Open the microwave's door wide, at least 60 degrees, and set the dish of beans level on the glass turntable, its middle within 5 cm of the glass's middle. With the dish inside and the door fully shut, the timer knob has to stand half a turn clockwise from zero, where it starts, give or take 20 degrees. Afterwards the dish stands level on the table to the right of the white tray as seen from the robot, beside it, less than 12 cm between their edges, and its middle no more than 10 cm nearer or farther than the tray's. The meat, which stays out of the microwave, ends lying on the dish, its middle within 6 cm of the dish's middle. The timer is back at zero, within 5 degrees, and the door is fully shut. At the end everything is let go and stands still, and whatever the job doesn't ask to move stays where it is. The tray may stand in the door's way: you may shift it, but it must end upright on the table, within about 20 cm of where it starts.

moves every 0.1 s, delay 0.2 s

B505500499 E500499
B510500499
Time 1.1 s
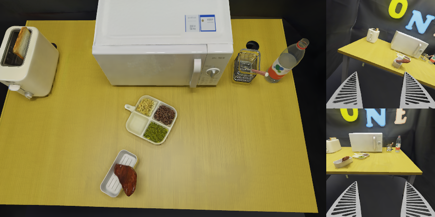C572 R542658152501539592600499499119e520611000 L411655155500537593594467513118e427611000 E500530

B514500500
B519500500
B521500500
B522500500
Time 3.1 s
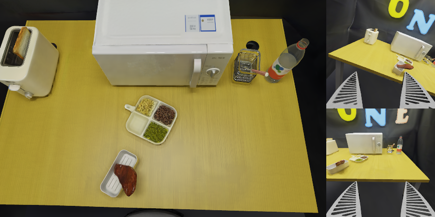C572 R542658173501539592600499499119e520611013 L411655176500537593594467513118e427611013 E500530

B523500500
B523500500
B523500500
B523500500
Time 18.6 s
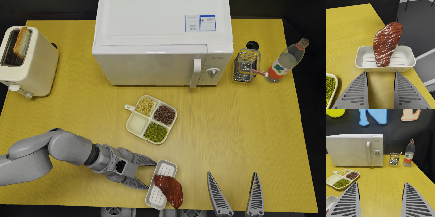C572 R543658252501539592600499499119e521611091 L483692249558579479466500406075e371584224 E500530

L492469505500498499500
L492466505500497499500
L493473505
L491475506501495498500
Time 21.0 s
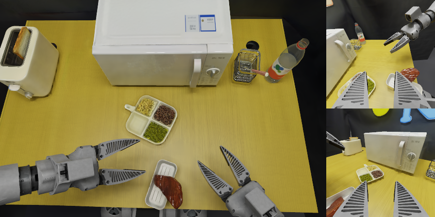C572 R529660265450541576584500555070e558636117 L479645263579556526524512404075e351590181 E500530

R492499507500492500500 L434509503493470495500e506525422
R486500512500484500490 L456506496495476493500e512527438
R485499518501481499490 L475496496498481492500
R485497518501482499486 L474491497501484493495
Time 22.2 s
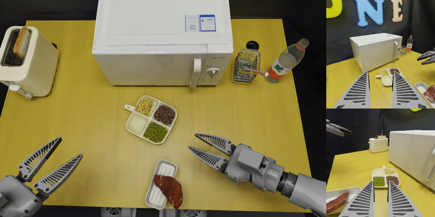C572 R517662275420542543548501588034e580637155 L433635267550537578584502445063e367610119 E500530

R487499524501492499496e511488539 L464494494504489497496e524488470
R484502530502494499500 L463494495504490497495
R490496525502498500500 L476496496502493497500
R489498524502501500500 L485498498501496498500
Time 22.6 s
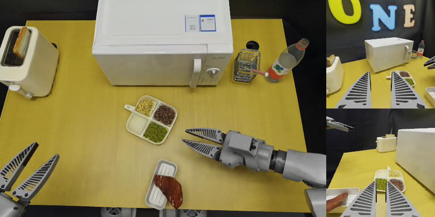C572 R510665281415543531535502594023e583635169 L418632265540531587591501458055e376607106 E500530

R482507525501503499500e496500517 L489497499502497499500
R480507528501504500500e494501518 L489497499502497499500
R482508527501504500500 L494499500
R480512527501505500500 L497499500
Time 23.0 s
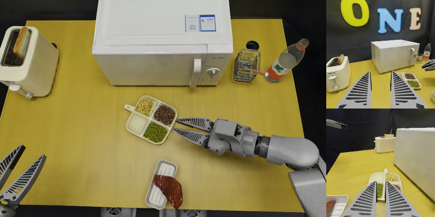C572 R503667290415542532536501593022e580636178 L412631264535528589593500463054e381606101 E500530

R482510523501504500500 L499499501e496493500
R484514514500503500500 Le495492500
R487519509500503500500
R489518505
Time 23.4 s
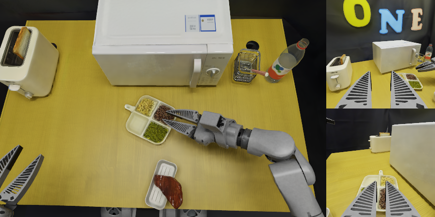C572 R495672298417542536540500592022e575639183 L411631264534527590594500465054e381605101 E500530

R493515501
R497513498
R498512497
R499511496
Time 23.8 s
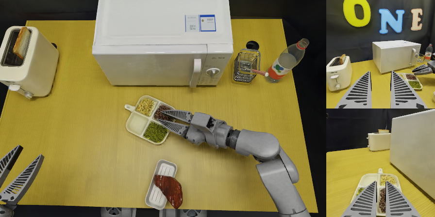C572 R491679300417542538542500591022e571641183 L411631264534527590594500465054e381604101 E500530

R499509497 Le495492500
R500508498 Le495492500
R500507498
R501506498
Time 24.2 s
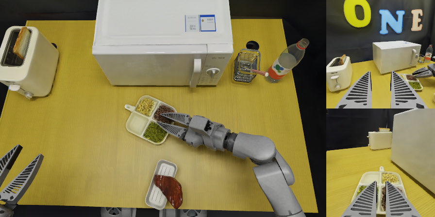C572 R490682298417542538542500591022e570642181 L411631264534527590594500465054e380603101 E500530

R500507498
R500507498
R501506498
R501504499
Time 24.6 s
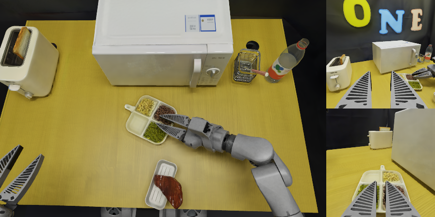C572 R490684297417542538542500591022e570643181 L411631264534527590593500465054e380602101 E500530

R501503500 Le497494500
R502502501 Le497495500
R502502501
hold
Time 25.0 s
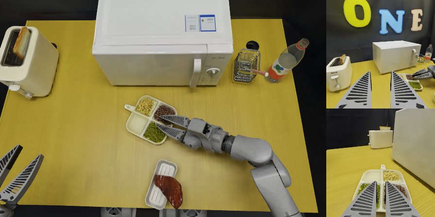C572 R490685297417542538542500591022e570643180 L411631264534527590594500465054e379601101 E500530

hold
hold
hold
hold
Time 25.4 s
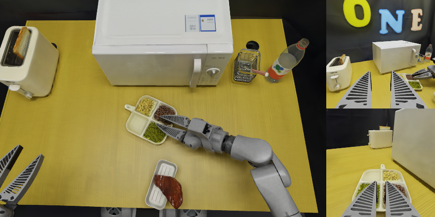C572 R490685297418542538542500591022e570643180 L411631264534527590594500465054e379601101 E500530

hold
R498506501500502500500
R497511501
R496512500
R497509502
R497505503500501500500
R498503503
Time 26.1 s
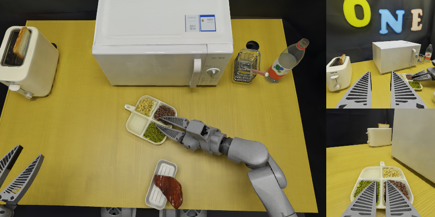C572 R489690297418542539544500590022e569644179 L411631264534527590594500465054e379601101 E500530

R499504501
R499504501
R499503501
R499503501
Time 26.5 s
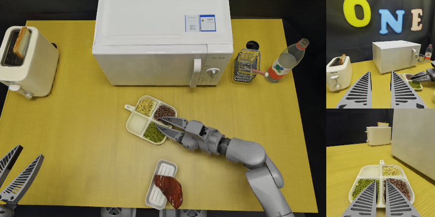C572 R489692298419542540544500590022e568644179 L411631264534527590594500465054e379601101 E500530

R500505501
R500504501500500500477
R500504500500500500477
R500504499499500499493
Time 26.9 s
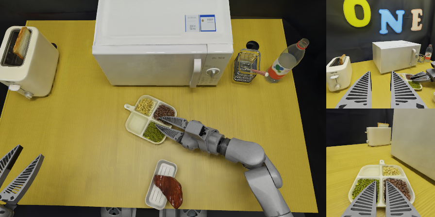C572 R489692298418541541544500590014e567645179 L411631264534527590594500465054e379601101 E500530

R500503499
R500503499
R501503499
R501503499
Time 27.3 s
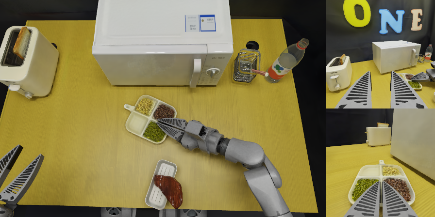C572 R488692298419541541545500590003e567645179 L411631264534527590594500465054e379601101 E500530

R501503499
R501503499
R501503499
R501503499
R501503499
R501503499
R501503499
R501503499
R501503499
R501503499
R501503499
R501503499
R503490498
R506477497
R511467496
R513465494
R512472494
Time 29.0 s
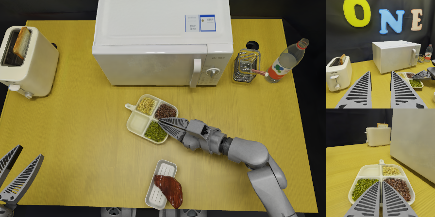C572 R491687298419543541545500589003e570643179 L411631264534527590594500465054e379601101 E500530

R513473493
R516470492 Le496493500
R518468492 Le496492500
R511480493
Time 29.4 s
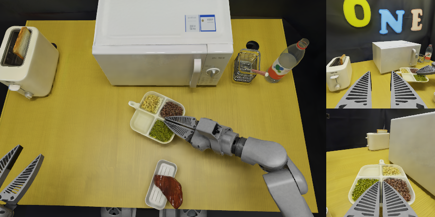C572 R497676296419543541545500589003e575640177 L411631264534527590594500465054e378601101 E500530

R512484493500502501496 L512501508499501500500
R517480492500504501497 L525502516499502500500
R520479491500505500497 L535501519500504500500
R520486489500507500496 L535500520500505501500
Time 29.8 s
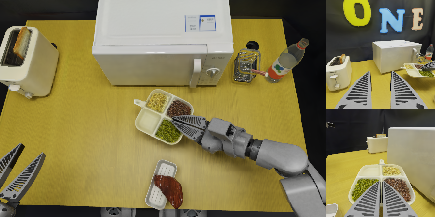C572 R503667294420542542547500588003e580637173 L413632266534528590594500465054e376601104 E500530

R521492488500509500497 L534500520500505501500
R520497486499510501496 L533500520500504501500
R519499487499511501496e494505465 L532500520500504501500
R519501487499512501497 L532500521501504501500
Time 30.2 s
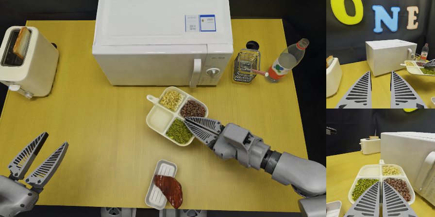C572 R513660291426542552557498582003e583635163 L427633273539529587591499460054e367608117 E500530

R520501488499513501496 L531500521501504501500
R521501488499513501497 L530500521500504501500e484506547
R521500488499513501496 L530499522500503501500e486505549
R521499488499512502497 L529499522501503501500
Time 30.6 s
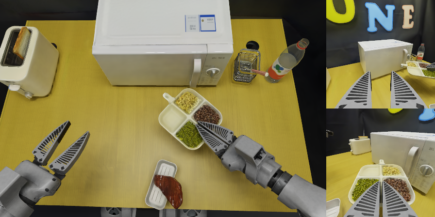C572 R523660288437543565571499570003e580636150 L440634281543529585589499455054e362614133 E500530

R521499489500512502496 L529498522501503501500
R522499490500513501496 L529499522501503501500
R522498490500513501497 L528498522501503502500
R523497490500513501497 L527498522
